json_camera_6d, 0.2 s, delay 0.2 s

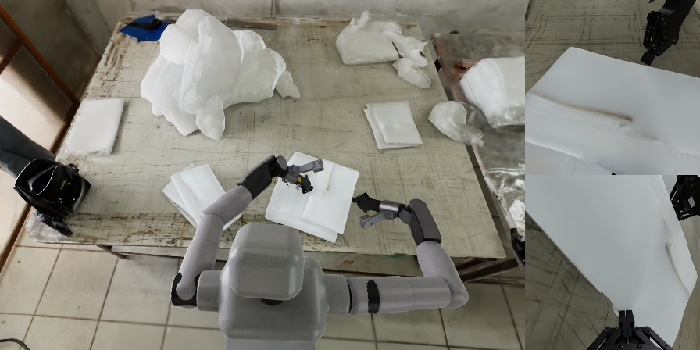R 412 113 1286, -58 -13 80, -25 -91 -33, 0. L 231 62 1325, 67 37 64, -1 87 -49, 0. Camera 1253, -1 -49 -87
{"right": {"position": [0.412, 0.113, 1.286], "rotation": [-0.776, 0.390, -0.495, -0.248, -0.911, -0.329], "gripper": 0.000}, "left": {"position": [0.231, 0.062, 1.325], "rotation": [0.740, -0.324, -0.590, -0.009, 0.872, -0.490], "gripper": 0.000}}

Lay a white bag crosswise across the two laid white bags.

{"right": {"position": [0.420, 0.118, 1.280], "rotation": [-0.767, 0.392, -0.508, -0.243, -0.910, -0.335], "gripper": 0.000}, "left": {"position": [0.222, 0.060, 1.322], "rotation": [0.736, -0.322, -0.596, -0.019, 0.870, -0.493], "gripper": 0.000}}
